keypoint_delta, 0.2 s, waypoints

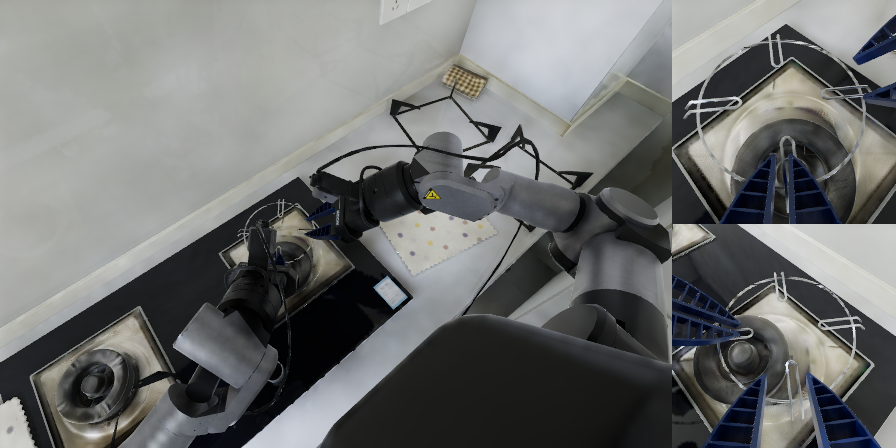R -47 626 355, -76 65 4, 6 0 100, 31. L -125 655 296, 5 64 77, 100 0 -7, 9. Camera 741, 0 87 50, 100 0 0

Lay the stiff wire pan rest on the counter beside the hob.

R495507500500502507501502498 L502500500487500501506500499
